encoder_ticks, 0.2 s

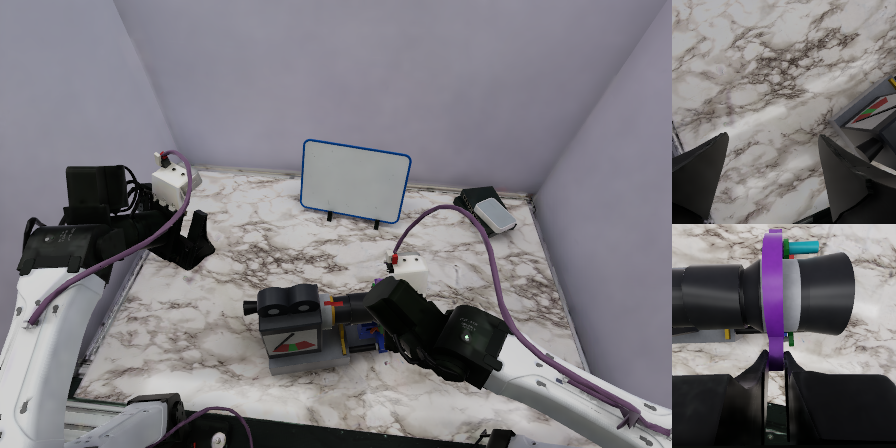R joints 59 70 62 -50 30 37, 197 -96 190, 66 14 -74, 23 -97 2, 13. L joints 10 63 73 -51 28 22, 288 290 286, 73 -33 -60, -42 -91 -1, 81. Camera -77 5 810, 63 4 -78, 9 -100 3
2718,2846,2755,1485,2387,2468,13,2156,2769,2883,1465,2365,2298,81

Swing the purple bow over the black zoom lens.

2730,2823,2723,1504,2407,2485,7,2156,2769,2883,1465,2365,2298,81
